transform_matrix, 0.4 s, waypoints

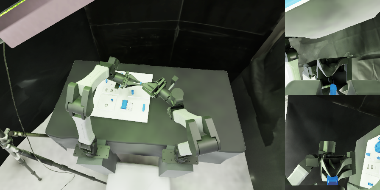R 308 -24 226, 60 79 11, 29 -8 -95, 60. L 324 -2 230, -14 -94 -32, 92 -24 31, 10. Camera -170 -43 932, 52 3 -86, 6 -100 1
right matrix: 0.745 0.287 0.602 0.308 -0.607 -0.081 0.790 -0.024 0.276 -0.955 0.114 0.226; gripper: 0.060
left matrix: 0.368 0.920 -0.137 0.324 0.254 -0.240 -0.937 -0.002 -0.895 0.310 -0.322 0.230; gripper: 0.010

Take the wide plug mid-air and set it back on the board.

right matrix: 0.734 0.295 0.612 0.316 -0.616 -0.092 0.783 -0.022 0.287 -0.951 0.114 0.231
left gripper: 0.000
